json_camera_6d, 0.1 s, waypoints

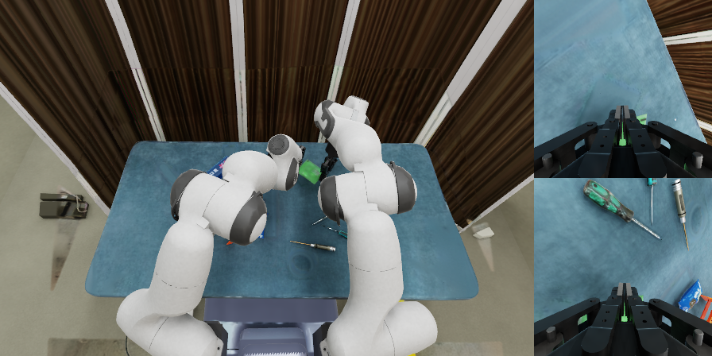R 225 -3 1237, -31 84 44, -50 25 -83, 1. L 130 -63 1273, 29 12 95, 52 -85 -5, 2. Camera 1133, 1 -55 -84
{"right": {"position": [0.225, -0.003, 1.237], "rotation": [0.807, 0.478, -0.347, -0.502, 0.245, -0.829], "gripper": 0.001}, "left": {"position": [0.130, -0.063, 1.273], "rotation": [-0.802, -0.511, 0.309, 0.524, -0.850, -0.046], "gripper": 0.002}}

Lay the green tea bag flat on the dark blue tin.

{"right": {"position": [0.151, -0.019, 1.240], "rotation": [0.788, 0.510, -0.344, -0.522, 0.259, -0.812], "gripper": 0.000}, "left": {"position": [0.087, -0.064, 1.274], "rotation": [-0.746, -0.556, 0.366, 0.571, -0.817, -0.076], "gripper": 0.000}}
